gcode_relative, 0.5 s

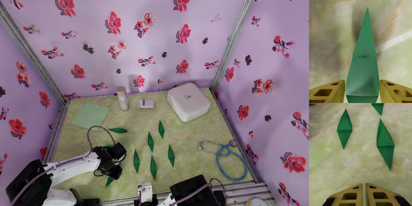R 53 -21 61, 81 5 -58, 7 -100 1, 0. L 147 149 29, 2 -1 -100, -44 -90 0, 35. Camera -104 -51 902, 64 -4 -77, -6 -100 0

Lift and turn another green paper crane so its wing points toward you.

T1 G91 G1 X0.0 Y0.0 Z0.0 A0.0 B0.0 C0.0 S0.2
T2 G91 G1 X3.6 Y-1.8 Z-15.9 A-0.2 B0.2 C22.5 S34.4
